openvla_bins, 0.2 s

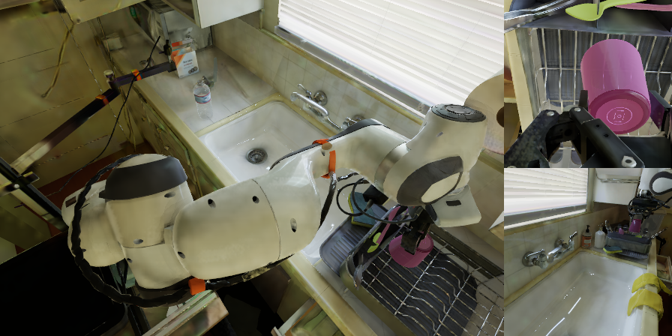R 385 171 608, 21 75 63, 72 -56 42, 61. Camera 1006, 0 -61 -79

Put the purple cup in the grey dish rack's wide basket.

137 146 138 128 129 131 59
